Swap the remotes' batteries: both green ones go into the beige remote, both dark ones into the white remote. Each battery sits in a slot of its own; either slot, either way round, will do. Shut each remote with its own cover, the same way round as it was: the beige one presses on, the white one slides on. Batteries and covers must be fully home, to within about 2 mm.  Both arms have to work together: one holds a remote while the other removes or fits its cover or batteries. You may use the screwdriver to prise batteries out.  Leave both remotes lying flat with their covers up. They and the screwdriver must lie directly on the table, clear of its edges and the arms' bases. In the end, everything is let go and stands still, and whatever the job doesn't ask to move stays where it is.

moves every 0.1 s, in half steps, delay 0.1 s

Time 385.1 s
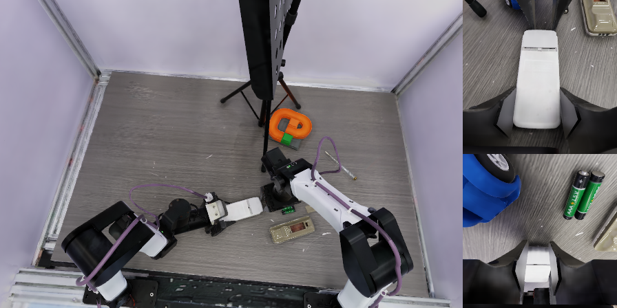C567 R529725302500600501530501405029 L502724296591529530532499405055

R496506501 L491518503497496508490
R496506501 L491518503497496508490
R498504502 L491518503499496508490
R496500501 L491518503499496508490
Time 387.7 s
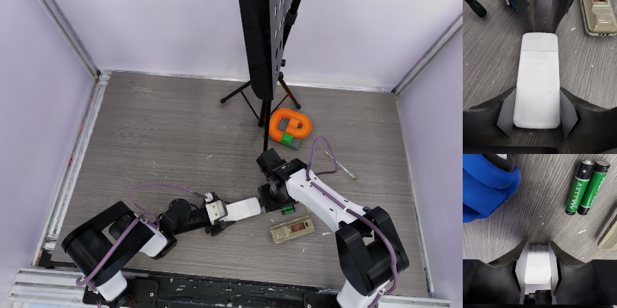C567 R527725302502600501529500404029 L502724296591529530532499405055

R494502499 L491518503497496508490
R494502499 L491518503497496508490
R494500499 L491518503497496508490
R494500499 L491518503497496508490
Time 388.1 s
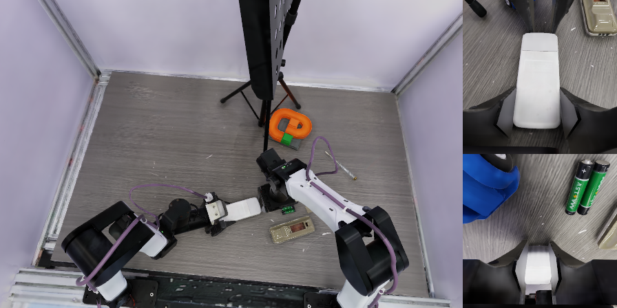C567 R527725302502600501528500404029 L502724296591529530532499405055

R494500499 L491518503499496508490
R494500497 L491518503497496508490
R494500497 L491518503497496508490
R496500497 L491518503499496508490
R496500497 L491518503497496508490
R497500495 L491518503497496508490
R506500499 L491518503497496508490
R514498502 L491518503499496508490
R521490506 L491518503497496508490
R529482507 L491518503497496508490
R539468509498500502508 L496508501499498504490
R549456509500500500508 L500500500500500500490
R570446504500498498506
R593438500
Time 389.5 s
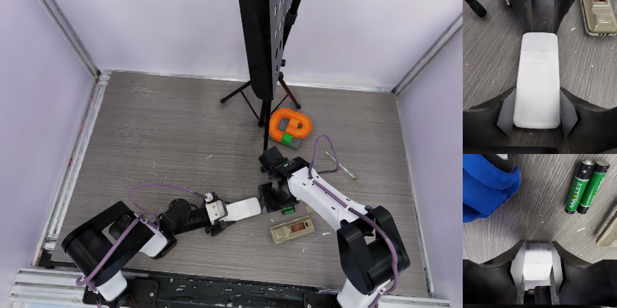C567 R527724302498600498530499405036 L502724296591529530532499405055

R609444495505498493500
R614456488504498491500
R603486478500496490500 L500498500500500500525
R593512470496496487500 L500496500500500500525
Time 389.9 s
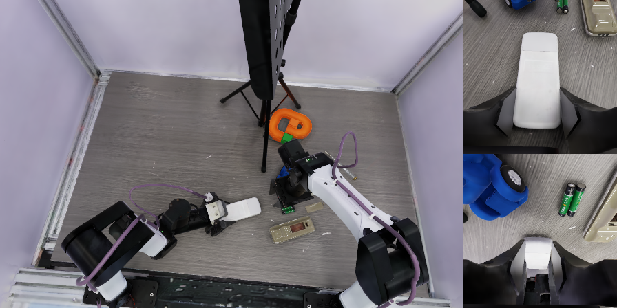C567 R536716304495600502530504405036 L502724296591529530532499405055

R572516472494496487500 L500496500500500500524
R554508481498498487500 L499496504
R542496493504500491500 L499496506
R541494495504502491500 L499496506
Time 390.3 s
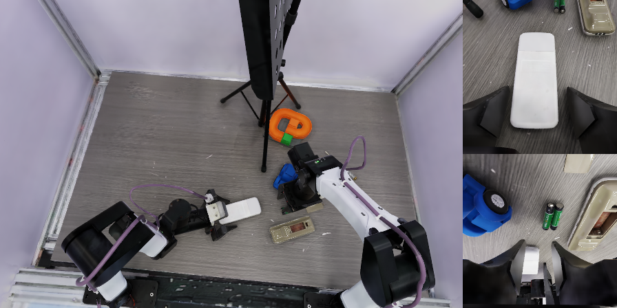C567 R542719301496600498533500405036 L502724295591529529530499405078

R541496495504502491500 L499480506
R541496495504504491500 L499464506
R539496497504504491500 L499452506
R529496499502502490500 L501444508
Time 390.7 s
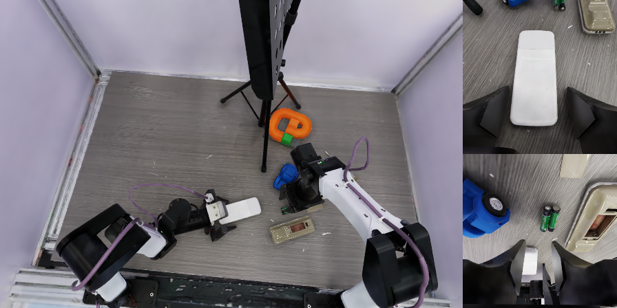C567 R544718301496600499532500405036 L501724294590532528531498405078

R518500499501500492500 L506442509505498495500
R509504495 L512442514508498489500
R505504495 L517436517513500486500
R501502496 L520430522515500484500
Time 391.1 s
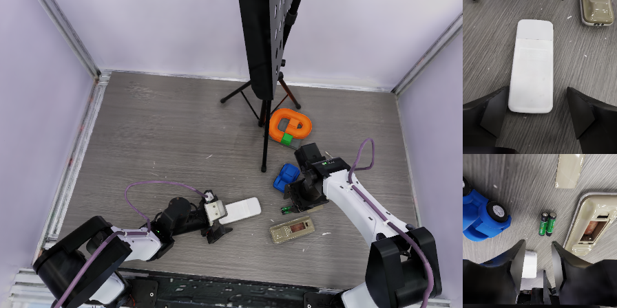C567 R546718301500600501532501405036 L499723293588539528533494406078

L522426522515500482500
L524420525517500483500
L528414527518500481500
L529412530520502479500
